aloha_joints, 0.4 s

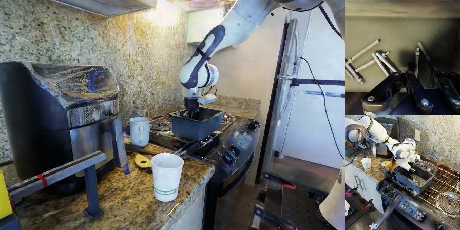R joints -10 28 -10 -113 4 139 -19, 576 -210 33, -2 -2 -100, 7 100 -2, 23. Camera 205 535 319, 53 -81 -25, -83 -55 3
[-0.183, 0.488, -0.171, -1.964, 0.077, 2.430, -0.337, 0.27]

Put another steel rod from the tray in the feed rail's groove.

[-0.204, 0.515, -0.151, -1.940, 0.089, 2.441, -0.362, 0.27]
